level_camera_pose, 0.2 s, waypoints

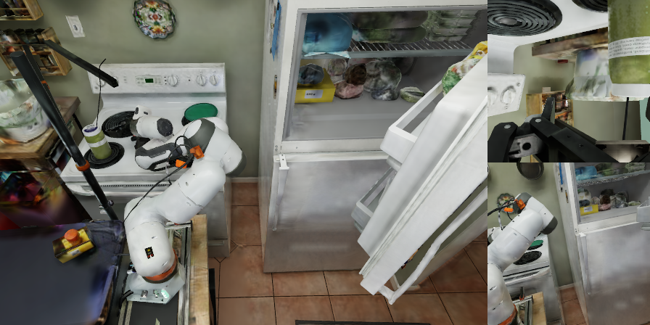R -578 752 966, -81 34 47, -51 -4 -86, 88. Camera 925, 0 72 70, 100 0 0
R355688492419534547449496414088

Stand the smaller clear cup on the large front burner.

R374688505436543563430500429088
